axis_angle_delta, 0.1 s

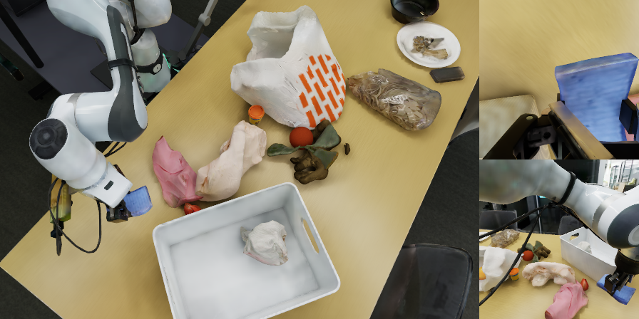R 442 -415 147, 8 8 -99, -79 61 -1, 55. Camera 859 -461 1012, -30 34 -89, 75 66 0

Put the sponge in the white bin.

position: 0.1 0.2 0.4; gripper: 1.5
